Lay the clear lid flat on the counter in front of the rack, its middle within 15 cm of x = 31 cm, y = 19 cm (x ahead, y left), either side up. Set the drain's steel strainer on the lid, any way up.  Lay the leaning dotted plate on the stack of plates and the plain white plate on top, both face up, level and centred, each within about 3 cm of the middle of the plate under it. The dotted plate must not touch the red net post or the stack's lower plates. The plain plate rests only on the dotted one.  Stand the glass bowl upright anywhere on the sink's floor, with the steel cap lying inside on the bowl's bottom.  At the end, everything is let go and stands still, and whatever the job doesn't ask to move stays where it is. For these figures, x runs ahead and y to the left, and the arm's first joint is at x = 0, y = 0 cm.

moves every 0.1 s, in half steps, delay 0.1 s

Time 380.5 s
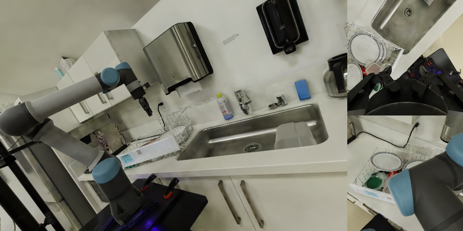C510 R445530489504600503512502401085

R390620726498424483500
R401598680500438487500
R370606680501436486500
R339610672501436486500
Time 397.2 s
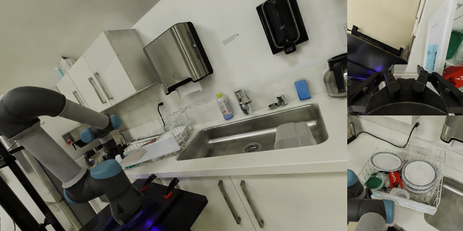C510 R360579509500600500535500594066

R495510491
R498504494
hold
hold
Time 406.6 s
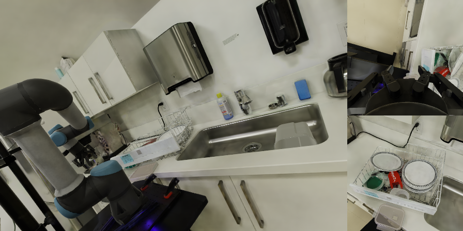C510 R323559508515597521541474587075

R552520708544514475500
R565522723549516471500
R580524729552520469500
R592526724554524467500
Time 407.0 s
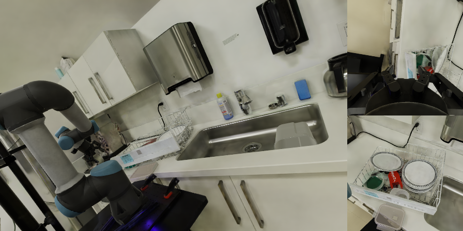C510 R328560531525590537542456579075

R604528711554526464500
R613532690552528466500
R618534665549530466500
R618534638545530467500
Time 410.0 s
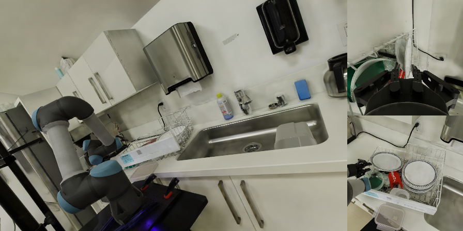C510 R359570576562552559537415537033

R520514520
R520514520
R520514520
R518514518
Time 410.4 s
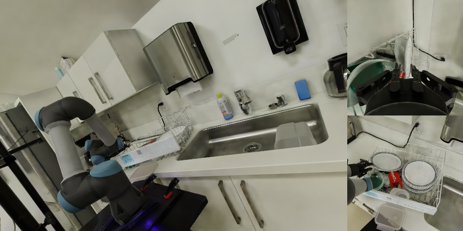C510 R361571578562552558537415537029

R518512518
R517512517
R516510515
R515510514
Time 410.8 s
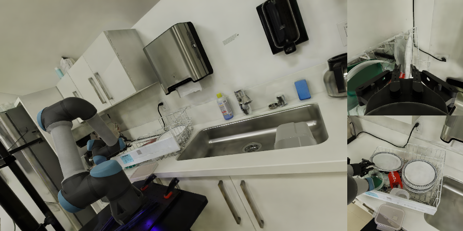C510 R363573580562552558537415537029

R512508514
R512508514
R509506511
R509506511
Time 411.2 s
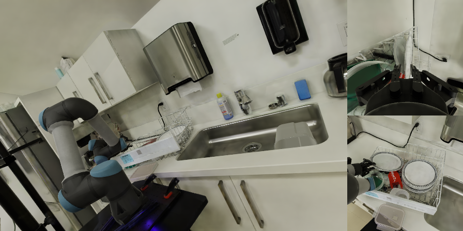C510 R364574581562552558537415537029

R508504509
R508504509
R508504509
R508504509
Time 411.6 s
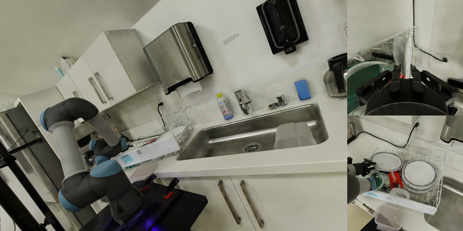C510 R365575581562552558537415537029

R508504509
R508504509
R508506509
R507506508
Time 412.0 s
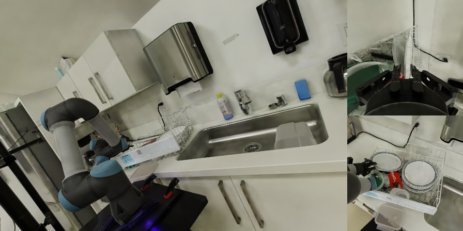C510 R366575582562552558537415537029

R507506508
R507504508
R508504509
R508504509
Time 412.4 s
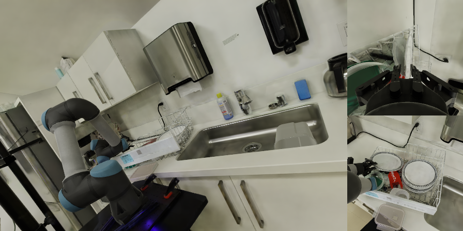C510 R367576583562552558537415537029

R507502508
R505502506
R504502505
R503500503
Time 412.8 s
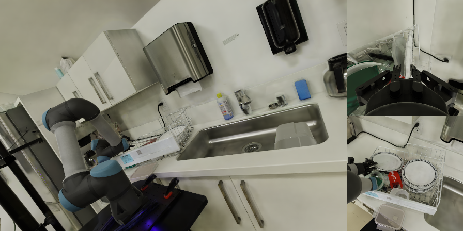C510 R367576583562552558537415537029

R501500504
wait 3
R500500500501500502470
R500500500500500503470
R500500500498500501470
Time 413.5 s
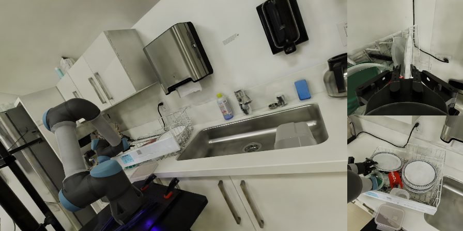C510 R367576584562552559537415537029

hold
R500498497500500500483
R500496497
R502494499502502499495
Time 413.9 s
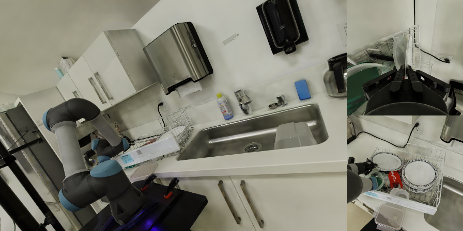C510 R367577584562553558537415537004

R502496499502502499495
R500496500
hold
hold
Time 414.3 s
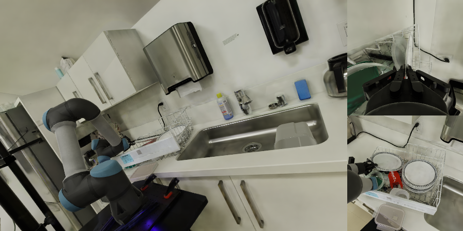C510 R368576583563552558537415537004

hold
hold
R494478500
R487428498500502503495
R484376490500506503495
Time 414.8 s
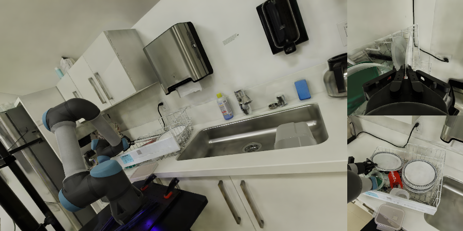C510 R367576584563552558537414536004

R483362486501506504495
R485386486500506503495
R491422489
R496456493
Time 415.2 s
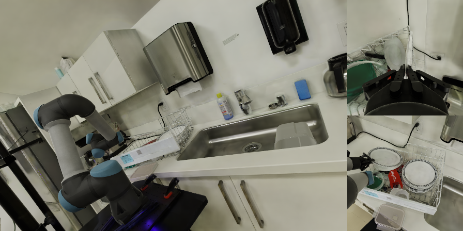C510 R365562582563553557539415536004

R499478496
R500490497
R500496500
hold
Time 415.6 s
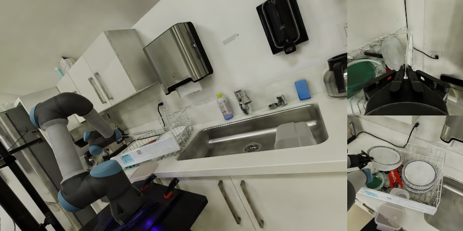C510 R365557582564553556540415535004

hold
hold
hold
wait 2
R500504500
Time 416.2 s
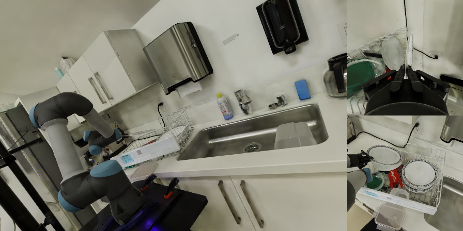C510 R365557582564553556540415535004

R500504500
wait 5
R514506498500504500495
R550520497500518500495
R600540494500538500495
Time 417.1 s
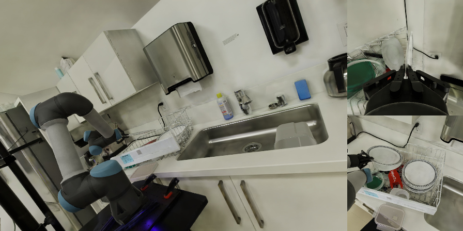C510 R365558582564553556540415535004

R656560485500560497495
R703572473502578493495
R734578460504588486495
R746576450507592481495
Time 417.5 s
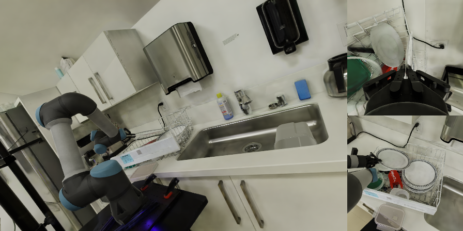C510 R377563581572553544545415528004

R690556458506570482495
R677548454506564482495
R649538456506554482495
R621530463504542483495
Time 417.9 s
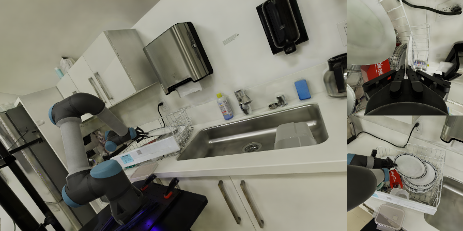C510 R406572575587546516545411509004

R586520471502530487495
R554510483501518492495
R529504491502510496495
R516500494
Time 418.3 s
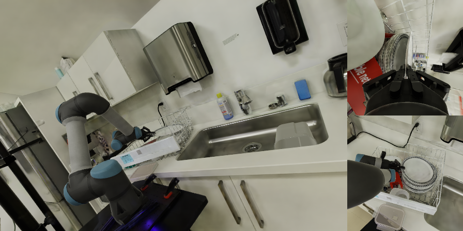C510 R417575572591541504541409502004

R509500498
R506500498
R504500499
hold
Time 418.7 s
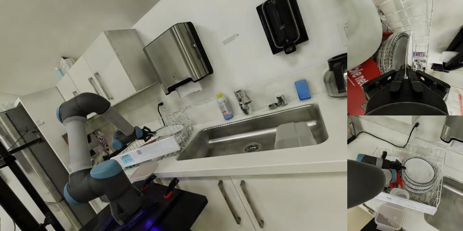C510 R419575571591541502541409501004

hold
hold
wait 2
R500504500499500508525
R500510500499500517525
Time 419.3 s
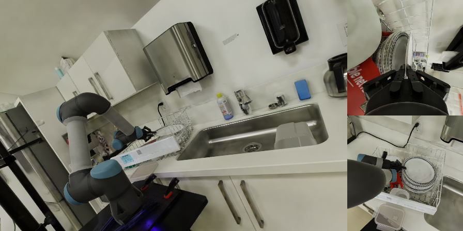C510 R419575571591541502541409501004

R503518500497500534525
R506524500498500547525
R506528500498500557515
R506530500499500564500
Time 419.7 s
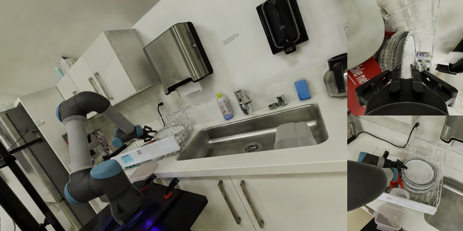C510 R419578571586551501551414502029

R493520501500500552500
R483510502501500541500
R474502501502500527500
R469496500502500517500
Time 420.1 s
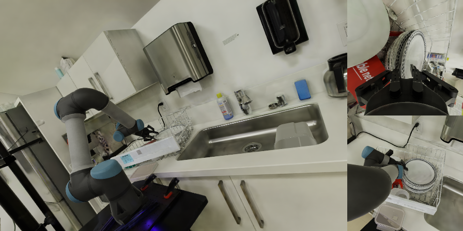C510 R419581571573569501569427502030

R469494500502500511500
R469492500502500509500
R469492500501498507500
R472492501501498507500
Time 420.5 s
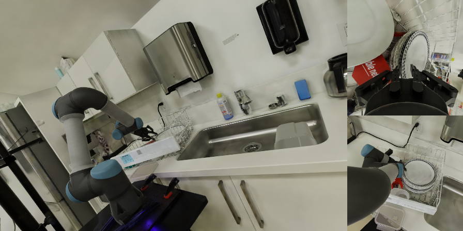C510 R416581571569573501573431502030

R472482501
R472472501
R470464502
R472462501
